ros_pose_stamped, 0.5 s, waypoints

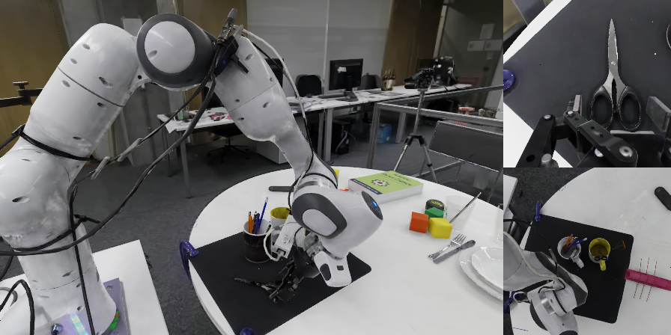R 444 -102 13, -39 44 -81, 75 66 -1, 80. Camera 125 -579 576, 44 82 -37, 88 -48 -3
pose: {position: {x: 0.4436, y: -0.1020, z: 0.0129}, orientation: {x: -0.395, y: -0.865, z: -0.125, w: 0.281}}
gripper: {position: 0.0798}

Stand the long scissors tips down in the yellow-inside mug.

pose: {position: {x: 0.4465, y: -0.1026, z: 0.0112}, orientation: {x: -0.395, y: -0.865, z: -0.127, w: 0.282}}
gripper: {position: 0.0403}
